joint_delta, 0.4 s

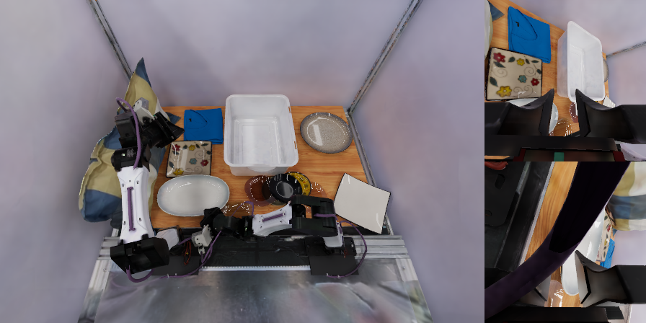R joints 85 116 59 25 14 -54, 115 192 48, 31 80 -51, 58 26 77, 39. L joints 13 66 75 -38 31 -27, 332 280 333, 85 -32 -41, 0 -79 61, 35. Camera -168 54 963, 51 -1 -86, 0 -100 1

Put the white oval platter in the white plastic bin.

R481559532551508568499 L500500500500500500499
